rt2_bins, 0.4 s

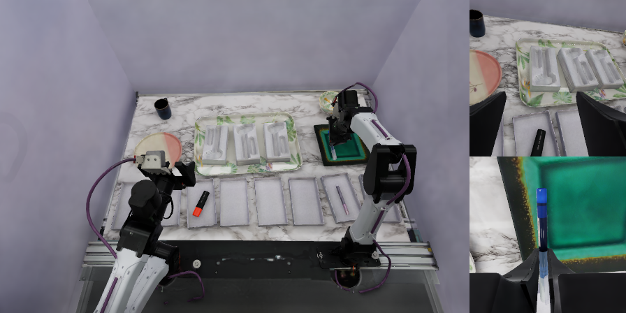R 421 -329 76, 39 -4 -92, -8 -100 1, 9. L 251 236 265, 97 -20 -11, -17 -96 23, 83. Camera -151 58 962, 51 1 -86, -4 -100 -3

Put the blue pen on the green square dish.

0 134 116 99 128 129 128 254 128 128 128 128 128 128 0
